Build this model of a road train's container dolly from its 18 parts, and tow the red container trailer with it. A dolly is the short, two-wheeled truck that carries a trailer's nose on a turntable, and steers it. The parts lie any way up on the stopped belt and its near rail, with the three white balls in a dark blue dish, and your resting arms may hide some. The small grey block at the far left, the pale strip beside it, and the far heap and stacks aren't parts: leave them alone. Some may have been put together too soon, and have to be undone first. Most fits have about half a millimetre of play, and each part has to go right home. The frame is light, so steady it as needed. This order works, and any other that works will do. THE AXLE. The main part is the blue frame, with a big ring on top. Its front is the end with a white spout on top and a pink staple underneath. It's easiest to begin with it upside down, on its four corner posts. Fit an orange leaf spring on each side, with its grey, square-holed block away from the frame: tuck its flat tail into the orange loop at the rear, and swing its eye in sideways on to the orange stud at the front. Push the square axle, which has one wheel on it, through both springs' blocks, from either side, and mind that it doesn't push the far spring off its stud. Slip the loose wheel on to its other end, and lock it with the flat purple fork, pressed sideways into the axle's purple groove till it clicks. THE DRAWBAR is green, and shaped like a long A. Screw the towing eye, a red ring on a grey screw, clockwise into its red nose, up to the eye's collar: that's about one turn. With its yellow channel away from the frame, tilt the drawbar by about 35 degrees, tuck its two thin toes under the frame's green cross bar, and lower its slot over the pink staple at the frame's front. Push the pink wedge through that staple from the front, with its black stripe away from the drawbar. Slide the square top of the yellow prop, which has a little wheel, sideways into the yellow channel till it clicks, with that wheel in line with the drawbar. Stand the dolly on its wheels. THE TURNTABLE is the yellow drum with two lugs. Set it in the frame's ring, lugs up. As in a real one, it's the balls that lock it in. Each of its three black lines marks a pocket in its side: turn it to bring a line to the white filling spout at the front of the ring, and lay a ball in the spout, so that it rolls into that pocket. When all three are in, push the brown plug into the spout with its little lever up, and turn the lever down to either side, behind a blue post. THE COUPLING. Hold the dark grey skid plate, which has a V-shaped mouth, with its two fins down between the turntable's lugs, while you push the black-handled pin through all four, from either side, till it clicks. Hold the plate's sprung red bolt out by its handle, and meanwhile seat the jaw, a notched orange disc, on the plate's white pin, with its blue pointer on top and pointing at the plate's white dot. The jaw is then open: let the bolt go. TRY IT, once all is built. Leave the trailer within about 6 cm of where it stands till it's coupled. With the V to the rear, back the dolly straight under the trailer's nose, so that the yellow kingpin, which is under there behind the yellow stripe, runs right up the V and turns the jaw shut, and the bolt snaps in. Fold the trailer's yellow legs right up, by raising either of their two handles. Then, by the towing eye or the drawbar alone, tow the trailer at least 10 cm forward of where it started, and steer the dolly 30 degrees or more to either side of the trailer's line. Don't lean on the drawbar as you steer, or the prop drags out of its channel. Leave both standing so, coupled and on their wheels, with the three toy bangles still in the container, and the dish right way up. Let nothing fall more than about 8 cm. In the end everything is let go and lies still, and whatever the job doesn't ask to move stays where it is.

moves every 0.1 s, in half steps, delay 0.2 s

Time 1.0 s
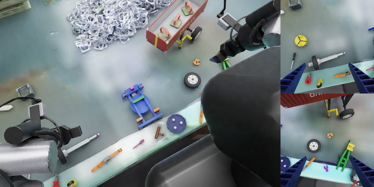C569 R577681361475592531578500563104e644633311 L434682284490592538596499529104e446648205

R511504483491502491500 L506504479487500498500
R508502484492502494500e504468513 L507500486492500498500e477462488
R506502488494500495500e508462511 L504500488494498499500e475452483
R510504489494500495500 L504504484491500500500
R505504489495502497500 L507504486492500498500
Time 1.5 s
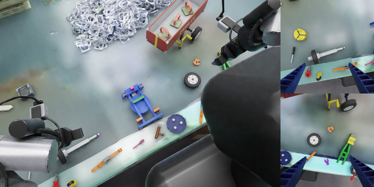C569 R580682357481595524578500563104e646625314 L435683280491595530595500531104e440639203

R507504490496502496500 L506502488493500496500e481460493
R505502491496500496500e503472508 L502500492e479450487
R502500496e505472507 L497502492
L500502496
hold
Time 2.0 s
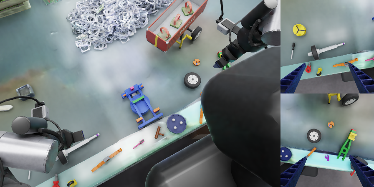C569 R581683355484597521578500562104e646621315 L436683277492596525595500531104e436632202

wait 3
L521514515496490498495
L545526532496482496495
L554528539496484494500e485500551
L554528539496484494500e486494554
L551528537496482496500
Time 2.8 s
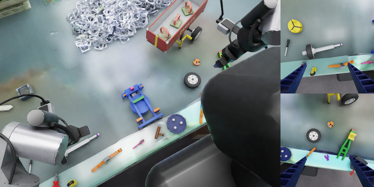C569 R581683355484597520578500562104e647620316 L443687282493597522591497542099e435634209

L551528537496484496500
L553528538496484494500e502514562
L552530540496480494500e502506562
L550528539496482496500
L552528540496482496500
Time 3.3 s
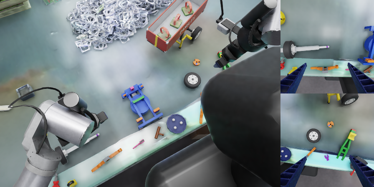C569 R581683355484597520578500562104e647620316 L457695291495598517582494558099e435637223

L552528540496482496500e515512564
L551528537496482496500e512502560
L528516521499444493500
L507504508503406490500
L497500501505394487500
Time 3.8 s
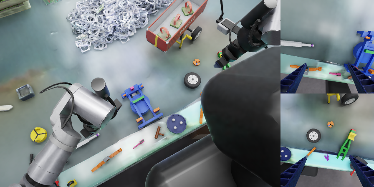C569 R581683355484597520578500562104e647620316 L469702299496599513561492579099e439641235

L502500501505396485500e505510487
L502500501505396487500e502506487
L500498500504398488500
L503498499505396487500
L502498501506394488500
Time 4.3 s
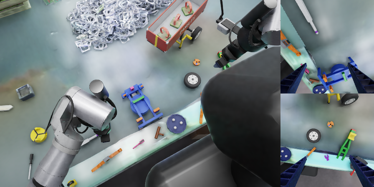C569 R581683355484597520578500562104e647620316 L468702299496599512464487593099e442647233

L504500502506396488500e517520493
L504500500505396487500e513516496
L521512515500434491500
L546524532498470495500
L553528538495482497500
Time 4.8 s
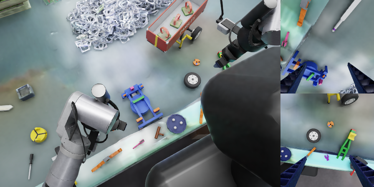C569 R581683355484597520578500562104e647620316 L470703301496599512405493529099e448653234

L553528536495482497500e517496556
L553528538495480497500e515492555
L549528536495482497500
L550530539495482497500
L550530539495480497500
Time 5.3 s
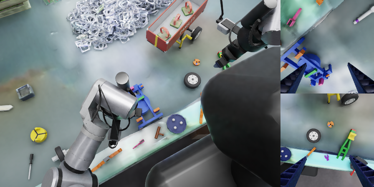C569 R581683355484597520578500562104e647620316 L484710310498600506401497511099e456655247

L547526535495482497500e524488550
L529516522496490498500e499476538
L520512519497492501500
L521514520497490501500
L524512519498492499500
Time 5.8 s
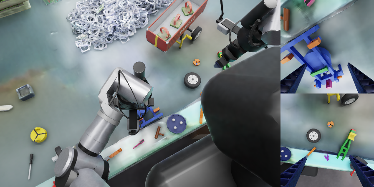C569 R581683355484597520578500562104e647620316 L493716317499600502400500497099e462654257

L517510515499494502500e500480527
L513508513499494502500e492474525
L507504513
L507504508500496500500
L512504508
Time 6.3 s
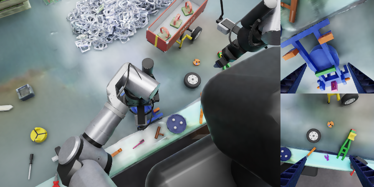C569 R581683355484597520578500562104e647620316 L498719320499600501400499491099e464652262

L509504509500496500500e500484518
L509504509e499482520
L503502508499498502500
L503502504
hold
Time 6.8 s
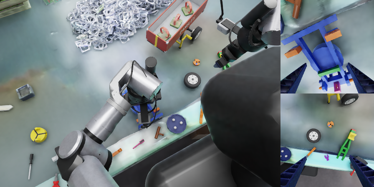C569 R581683355484597520578500562104e647620316 L500720322500600500401500487099e465650264

hold
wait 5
L499516502
L499528502
L497530501
L500526500
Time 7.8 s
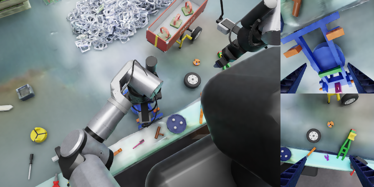C569 R581683355484597520578500562104e647620316 L501723323500600500401500488099e466650265

L500518500
L498514499
L498514499
L499516497
L499516497e496496503
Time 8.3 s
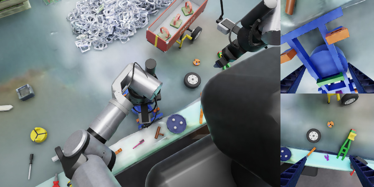C569 R581683355484597520578500562104e647620316 L501727323500600500401500487099e467651265

L498514499e496496503
L495510502
L497506501
hold
hold
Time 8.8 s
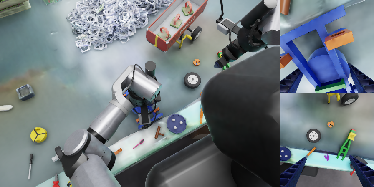C569 R581683355484597520578500562104e647620316 L501730323500600500401500487099e467651265

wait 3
L498500499500502500460
L500500500500502500460
L500500500500500500460
L500500500500500500460
L500500500500500500460
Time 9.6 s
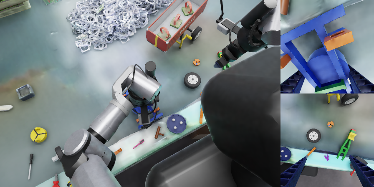C569 R581683355484597520578500562104e647620316 L501730323500600500401500488086e467651265

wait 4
L500470500500504500490
L500438500500508500490
L504446506503522499490
L504472511503532499490
L502490505500536500490
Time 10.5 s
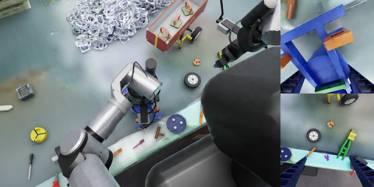C569 R581683355484597520578500562104e647620316 L501723322500600500400500496086e465649266

L501494507500536500490
L499498506500536500490
L498498508502536501490
L500496509502536501490
L501496507500536500490
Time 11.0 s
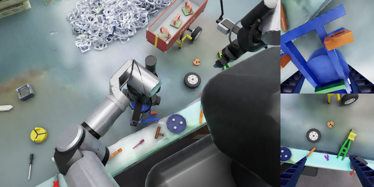C569 R581683355484597520578500562104e647620316 L502722323500600500405500530086e463646268

L501496507500534500490
L499496506500534500490
L499496506500536500490
L499498506502536501490
L501498507502536501490
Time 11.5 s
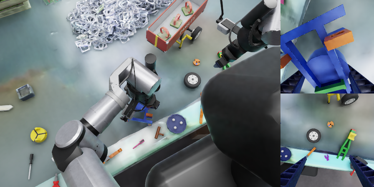C569 R581683355484597520578500562104e647620316 L502722324500600499421501561086e463643270

L501496507500536500490
L501496507500536500490
L501496507500536500490
L501496507500536500490
L503496508502536501490
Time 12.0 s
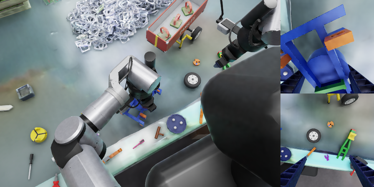C569 R581683355484597520578500562104e647620316 L503722325500600499446501584086e463641271

L504496506502536501490
L504496506500536500490
L503496508500536500490
L504498506500536500490e509500505
L504498506500536500490e509502505
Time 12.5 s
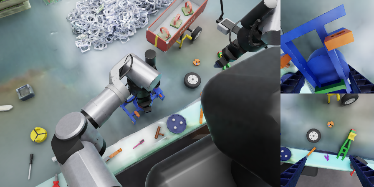C569 R581683355484597520578500562104e647620316 L503721326500600499478501597086e464639273

L504498506500534500490
L502496505500534500490
L504496506501536498490
L503496508500536500490
L503496508500536500490
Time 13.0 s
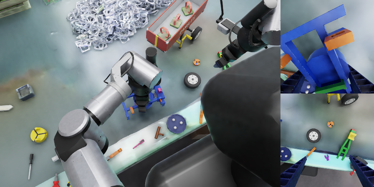C569 R581683355484597520578500562104e647620316 L504722326500600499512501599086e465638275

L504496506500536500490
L502498505500536500490
L504496506500536500490
L503496508500534500490
L503496508501536498490
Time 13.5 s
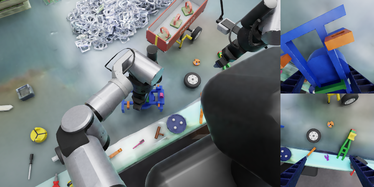C569 R581683355484597520578500562104e647620316 L504721327499600499545501589086e467636277

L504496506501536498490
L504496506502536501490
L504496506502536501490
L504496506500536500490
L503496508500536500490
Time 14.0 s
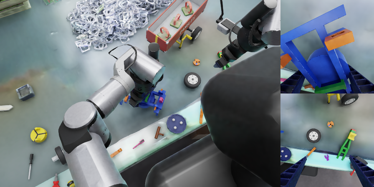C569 R581683355484597520578500562104e647620316 L505721328500600499572501569086e469634279

L504496509500536500490
L504496506500536500490
L504496506500536500490
L504496506500536500490
L504502506500534500490
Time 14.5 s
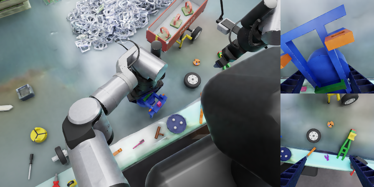C569 R581683355484597520578500562104e647620316 L506721329499600499592501540086e471633281

L504510506500534500490
L502516505500520500490
L500516504
L499516502
L500514500
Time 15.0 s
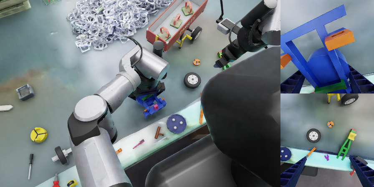C569 R581683355484597520578500562104e647620316 L506724330499600499598501519086e474633282

L500512500
L499512502500502500490
L499512502
L501510503
L500504500
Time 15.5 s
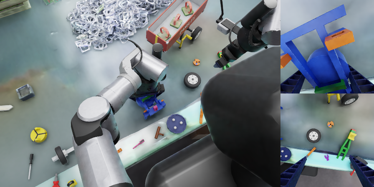C569 R581683355484597520578500562104e647620316 L506728330499600499598501518086e475635281

L500500500
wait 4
L501504503
L501510503503498499490
L501510503
L501510498
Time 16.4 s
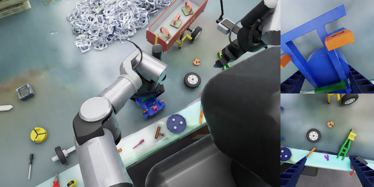C569 R581683355484597520578500562104e647620316 L506729331499600500598501519086e476636281

L500512500
L500512500
L500500500
L500500500
hold
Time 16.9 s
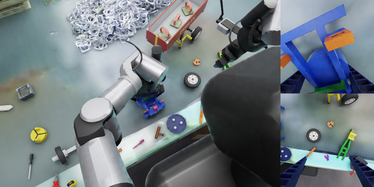C569 R581683355484597520578500562104e647620316 L507730331500600500598500519086e476636281

hold
L500502500500500500514
L500502500500500500512
L500500500500500500510
hold
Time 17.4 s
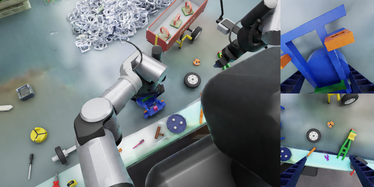C569 R581683355484597520578500562104e647620315 L506730331500600500598500519097e476636281

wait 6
R496522478498494499500 L500488500
R490542457497486496500 L500476500
R487552442496482496500 L499470502
R486552444497482496500 L501470503
R487552442496482498500 L501470503
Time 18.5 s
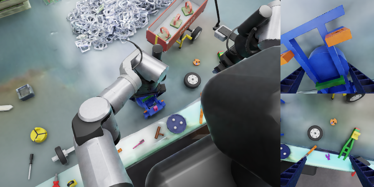C569 R580689349485597519574499568104e647623314 L507727330500600500598500519097e475635281

R487552442495484497500 L501470503
R488550444495484497500 L495452497
R487550446496482498500 L490434493503502499500
R488550444496482498500 L489426495
R493532461496490498500 L496454496
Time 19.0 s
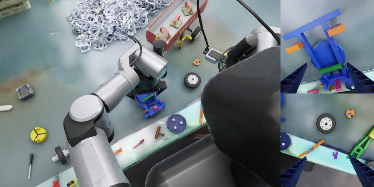C569 R577702336485598514563498578104e646630311 L505716330500600500598500519097e470630281

R492530462496490498500 L491456495504502500500
R489540456496486498500 L484442487
R486550444495482497500 L482430486504502500500
R491532464496490498500 L490456493
R497512483 L481464484504504500500
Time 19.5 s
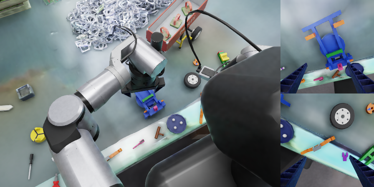C569 R574712326485598510552499585104e644636309 L502701327500600502598500518097e461624279

L468458470
L459452466504502500500
L477472479
L472480475504502500500
L459478461504502500500
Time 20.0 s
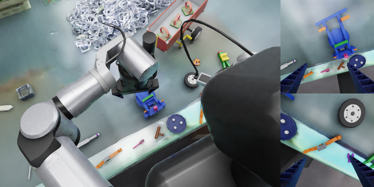C569 R574714324485598509551500586104e643638308 L495692321499600506599500516097e450618272

L451474455506502501500
L472484470e467476468
L471492469503502499500e469480464
L455494461504504500500
L446498452504504500500
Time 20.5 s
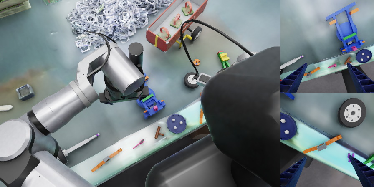C569 R574714323485599509551500586104e643638308 L486687312499600510599499514097e441614262

L469500469
L468500470504500502500
L456498462506502501500
L446500452506502501500
L468502470
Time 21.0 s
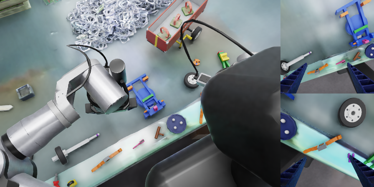C569 R574714323485599509551500586104e643638308 L474687302499599513599499512097e433610249

L466502469502502501500
L455500461504504500500
L444502451506502501500
L469502469
L466504469502500501500e498488447
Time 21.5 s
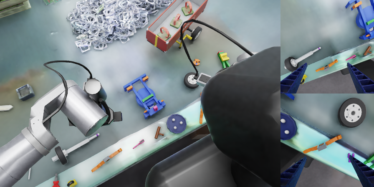C569 R574714323485599509551500586104e643638308 L463687292499598518600499509097e428605232

L455504461504502500500e499478430
L447508453506502501500
L466506469
L472506475502500501500
L473506478504502502500
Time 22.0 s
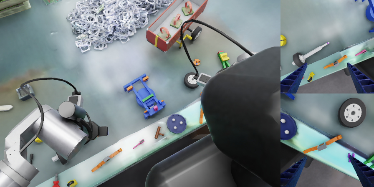C569 R574714323485599509551500586104e643638308 L453688284499598521600499508097e428598216

L475508474
L481508479502502501500
L483506485
L485506486502500501500
L488506489
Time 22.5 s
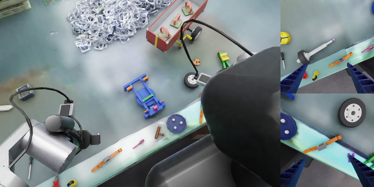C569 R574714323485599509551500586104e643638308 L448689279499597524600500506097e429593209

L488504489502500501500
L488504492
L489504490502502501500
L491504491
L492502494
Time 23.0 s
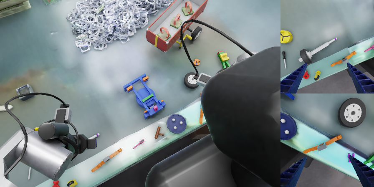C569 R574714323485599509551500586104e643638308 L446690277499597526600499505097e430590207

L496500498
hold
hold
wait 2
R494500499497492487460
R487502498497482476460
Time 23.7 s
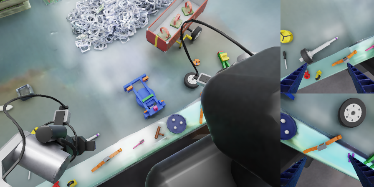C569 R574714323485599509551500586104e640639310 L445691276499597526600500505097e431589206

R477500502495478475466
R480502499493478474485e416508568
R481502502491478473495e414496568
R485502503492478471500
R483502503493482474500
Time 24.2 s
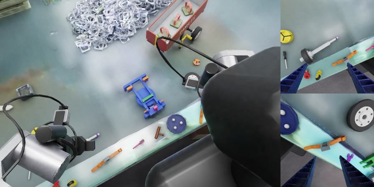C569 R571714322508600502535496594057e625644321 L445691276499597526600500505097e431589206

R486500502491484478500e430484541
R491500504493486483500e445476537
R490500506495488484500
R488502501491486482500
R488500501491486482500
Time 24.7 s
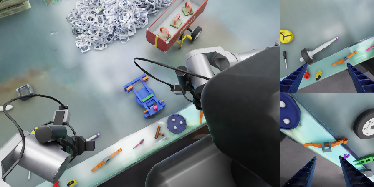C569 R568715322527596497521498598057e608642330 L445691276499597526600500505097e431589206

R496500504496494489500
R499498506
hold
hold
hold
